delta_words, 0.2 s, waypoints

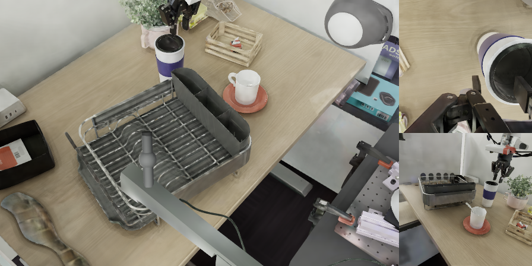R -41 794 1026, -5 100 -4, -75 -7 -66, 42. Camera 988, 2 78 63, 100 -2 0

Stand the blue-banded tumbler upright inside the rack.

R right 1 down 2 near 1 tipaway 0 close 1
